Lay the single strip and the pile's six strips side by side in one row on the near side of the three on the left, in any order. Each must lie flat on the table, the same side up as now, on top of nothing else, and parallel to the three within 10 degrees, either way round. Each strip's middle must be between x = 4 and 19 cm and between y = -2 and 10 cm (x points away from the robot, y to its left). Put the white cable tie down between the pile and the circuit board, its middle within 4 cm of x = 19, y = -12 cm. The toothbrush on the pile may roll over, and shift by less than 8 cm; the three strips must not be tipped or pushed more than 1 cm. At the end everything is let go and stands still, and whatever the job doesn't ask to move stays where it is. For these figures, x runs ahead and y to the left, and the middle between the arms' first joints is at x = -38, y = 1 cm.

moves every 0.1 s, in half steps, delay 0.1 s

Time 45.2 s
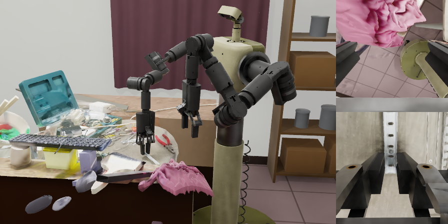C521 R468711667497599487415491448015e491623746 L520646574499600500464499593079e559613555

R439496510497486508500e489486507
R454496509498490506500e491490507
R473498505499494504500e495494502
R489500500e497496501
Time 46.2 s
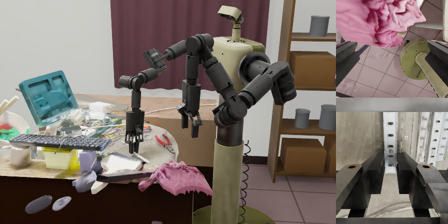C521 R456711670493599485422486440015e488620747 L520646574499600500464499593079e559613555

R498516495
R500508496499500502500
R501506498e498510506
R499512502
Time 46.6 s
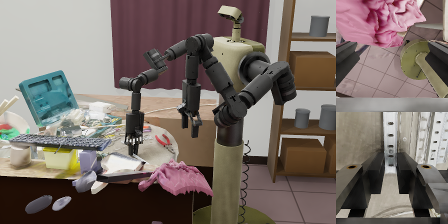C521 R455713668493598484422484439015e489620746 L520646574499600500464499593079e559613555

R499508502500500500514
R502502501500500500510
R500500500500500500507
hold
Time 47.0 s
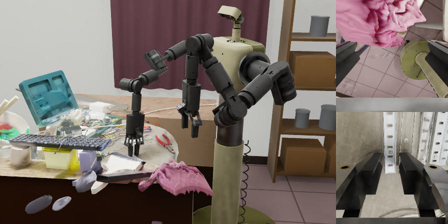C521 R455714668493598484422484439023e490621746 L520646574499600500464499593079e559613555

hold
hold
R500492500
R500484500
R500472500
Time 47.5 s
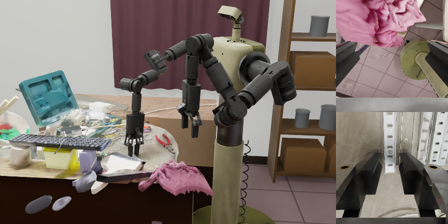C521 R455713668492598484422484439023e489621746 L520646574499600500464499593079e559613555

R500464500
R500478500
R498494499
hold
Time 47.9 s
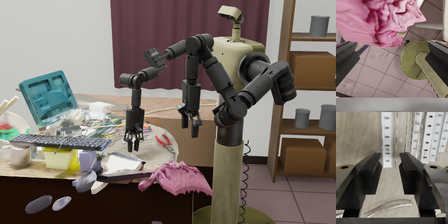C521 R455708668492598484422484439023e488619747 L520646574499600500464499593079e559613555

hold
hold
hold
R499500504501504498500e496502505
R494500517499512497500e490506516
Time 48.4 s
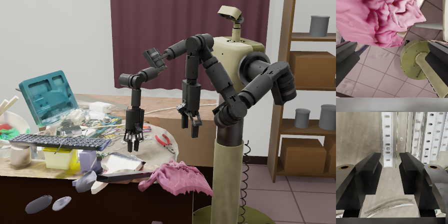C521 R455708669492598484422484440023e488619748 L520646574499600500464499593079e559613555

R486500533500522496500e477512532
R480502548501528492500e475514538
R476504566502536490500e471518551
R475504578502544490500e466520564
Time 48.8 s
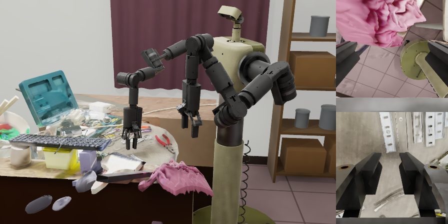C521 R452708677494599486411488455023e484622754 L520646574499600500464499593079e559613555

R476506589503548491500e467522571
R481506597505548491500e470522576
R484506607505550491500e472520581
R488504608507548492500e478518582
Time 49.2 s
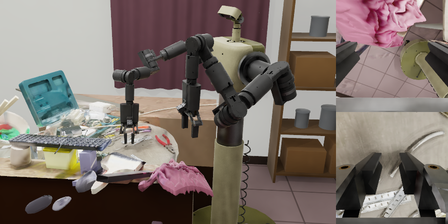C521 R447708696496599490401495491023e477626769 L520646574499600500464499593079e559613555

R493504611509546493500e482516579
R497504606508544495500e487512576
R500504594508536496500e492510567
R503502578508530496500e495506554
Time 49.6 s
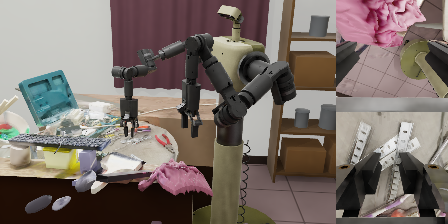C521 R446709718499600496403500525023e474629785 L520646574499600500464499593079e559613555

R506502560505522498500e498504540
R502500535503512499500e499502525
R500500513e500500506
hold
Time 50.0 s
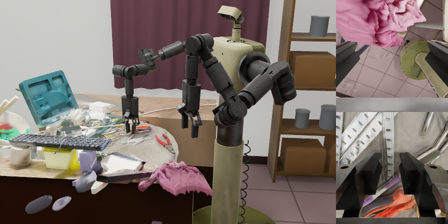C521 R447709729500600500408500538023e473630793 L520646574499600500464499593079e559613555

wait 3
R503512499
R505524498
R505518498
R503514499
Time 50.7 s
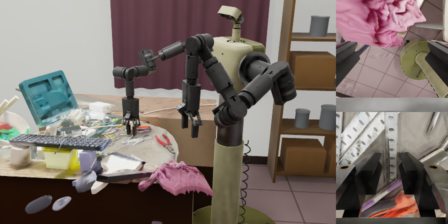C521 R448712729500600500408501539023e474631793 L520646574499600500464499593079e559613555

R500518500
R500518500
R500514500
R500506500502500501487
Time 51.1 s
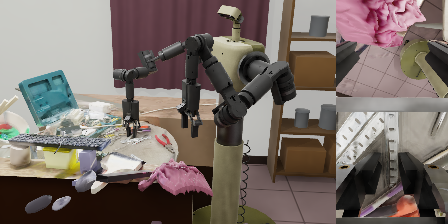C521 R448715729500600500408500539023e474633793 L520646574499600500464499593079e559613555

R500500500502500501487
R500500500500500500490
R499502502500500500495
R499502502500500500495
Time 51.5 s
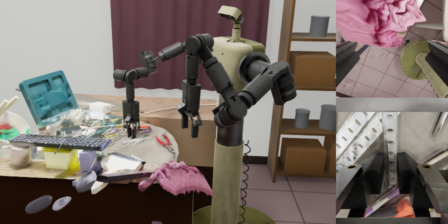C521 R448715728500600500408500539016e474633794 L520646574499600500464499593079e559613555

R500502500500500500495
R499492497485498505505
R498482493470498512500
R495482492467502514500
R490482486467500514500
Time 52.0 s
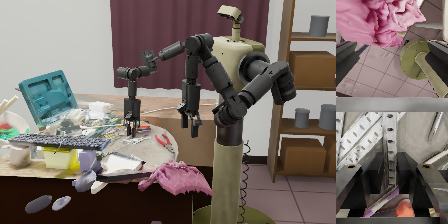C521 R448713727494599486408500538016e475635803 L520646574499600500464499593079e559613555

R491488490487500506500
R495494492508502496500
R496494488513500494500
R498494489512498496500
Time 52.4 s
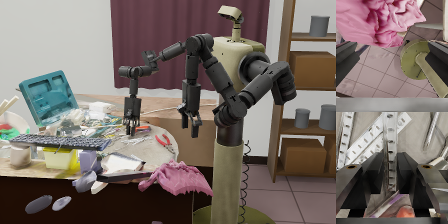C521 R446711724492598480408500539016e476636808 L520646574499600500464499593079e559613555

R498496493510500497500
R498496493508500496500
R496482492520500492500
R496468492530500488500
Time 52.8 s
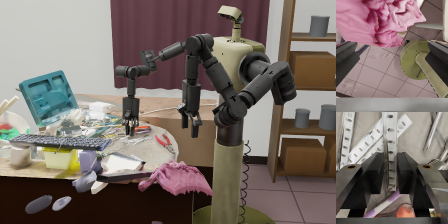C521 R446710723496599489408500539016e474633798 L520646574499600500464499593079e559613555

R501478492518498492500
R501492492
hold
hold
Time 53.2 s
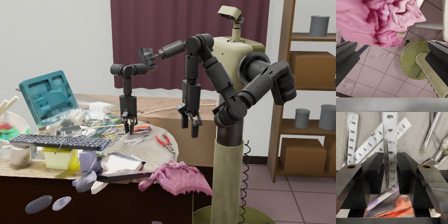C521 R445706722500600499408500539016e473627785 L520646574499600500464499593079e559613555

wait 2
R501502492500496500500e500500494
R504504467499486502500e505500476
R508506437496472505500e511500453
R514508411495460507500e517500436
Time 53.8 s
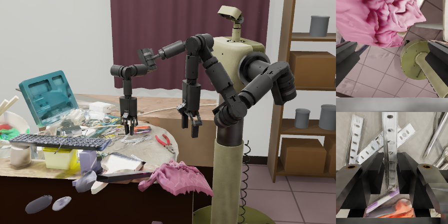C521 R446707717500600499405500531016e474627781 L520646574499600500464499593079e559613555

R521510391495452507500e524496417
R529510381495444509500e533494410
R539508378496440511500e540492408
R547506379500440513500e547486407
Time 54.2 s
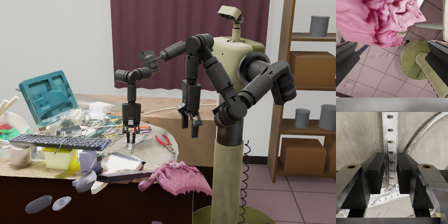C521 R451710694495600494401494492016e480627765 L520646574499600500464499593079e559613555

R552502389500442513500e551484412
R551500402500446511500e548486426
R549500420501454509500e546486438
R538500444501466509500e535490457
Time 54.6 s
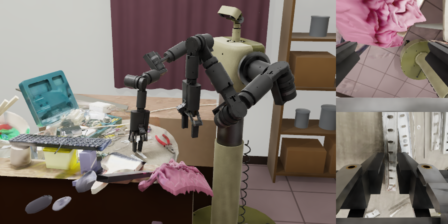C521 R461711672489599491414486451016e489624748 L520646574499600500464499593079e559613555

R523500466500480506500e522494474
R509500488501492503500e509496488
hold
hold
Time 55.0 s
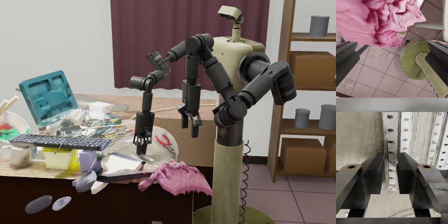C521 R465711666487599490422484440016e493623742 L520646574499600500464499593079e559613555

hold
hold
R499508497
R499516497
R499516497
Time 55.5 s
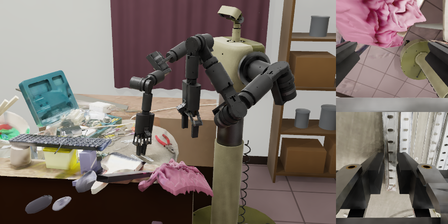C521 R465711666487599490422484440016e494622742 L520646574499600500464499593079e559613555

R500514500
R500512500
R500506500500500500514
R500502500500500500509
